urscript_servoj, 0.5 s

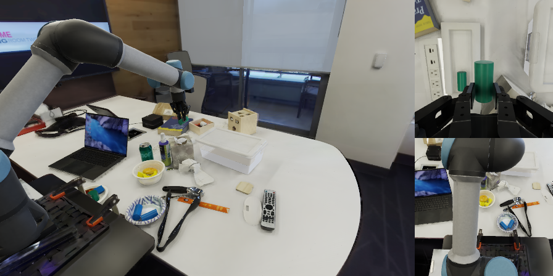R joints -185 -40 66 -120 -90 0, 803 66 213, 6 -1 -100, -8 -100 0, 26. Camera -52 -639 641, 75 48 -45, 52 -85 -4
servoj([-3.2266, -0.6969, 1.1501, -2.0881, -1.5696, -0.0017])
rq_move(178)

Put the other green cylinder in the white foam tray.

servoj([-3.1448, -0.3270, 0.7338, -2.0411, -1.5759, 0.0802])
rq_move(255)
